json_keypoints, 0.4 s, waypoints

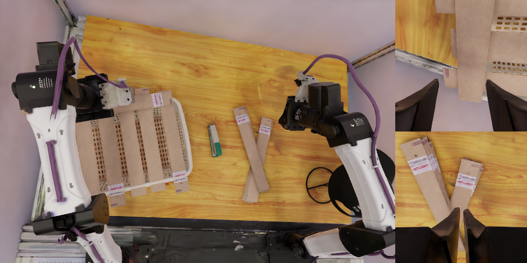R 431 -222 158, 39 -1 -92, 1 -100 1, 4. L 473 373 165, 19 -23 -96, -97 -17 -15, 57. Camera 302 198 827, 13 -19 -97, -2 -98 19
{"right": {"points": [384.9, -221.5, 269.1, 431.0, -210.1, 158.3, 431.2, -234.4, 158.5]}, "left": {"points": [450.2, 400.3, 280.2, 435.3, 366.4, 159.8, 509.8, 379.7, 171.2]}}

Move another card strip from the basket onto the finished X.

{"right": {"points": [384.6, -221.6, 269.3, 430.9, -210.1, 158.5, 431.1, -234.4, 158.8]}, "left": {"points": [461.7, 403.8, 243.5, 434.6, 367.5, 125.9, 510.5, 381.6, 129.4]}}
